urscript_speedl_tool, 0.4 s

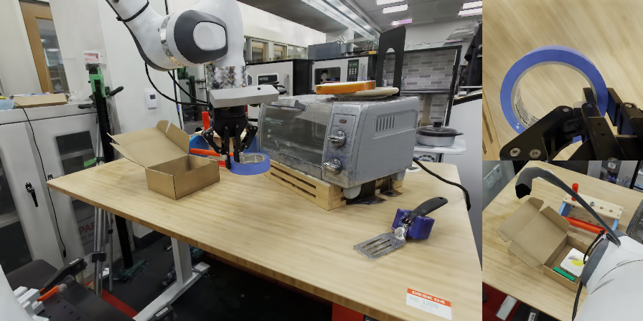R -33 195 609, 0 100 2, -94 0 -35, 14. Camera 320, -2 30 95, 100 6 0

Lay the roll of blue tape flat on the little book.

speedl(in_tool([-0.108, 0.041, 0.000, -0.01, 0.00, 0.24]), a=5)
rq_move(255)
